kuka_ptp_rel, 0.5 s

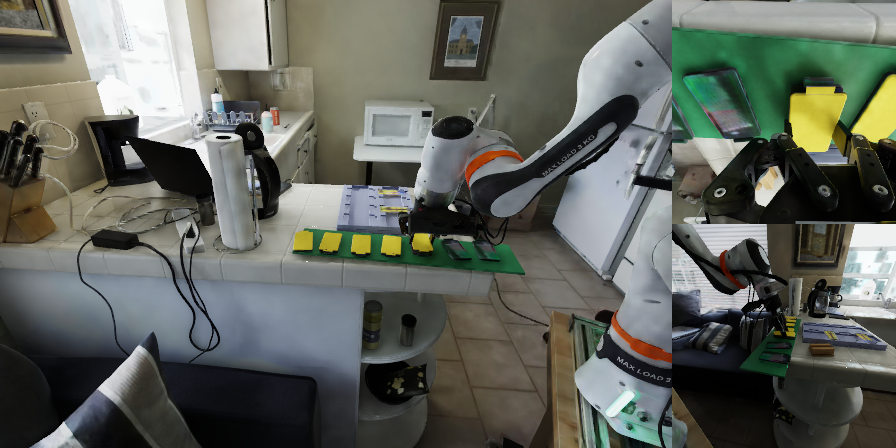R joints 8 -12 -7 -150 -39 142 91, 463 -50 36, 20 -35 -91, 87 49 1, 48. Camera 225 698 460, 50 -74 -45, -83 -56 1

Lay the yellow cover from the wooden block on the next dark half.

PTP_REL {A1 -0.31, A2 0.03, A3 0.28, A4 0.04, A5 0.12, A6 0.03, A7 -0.10}
GRIP(8.1)
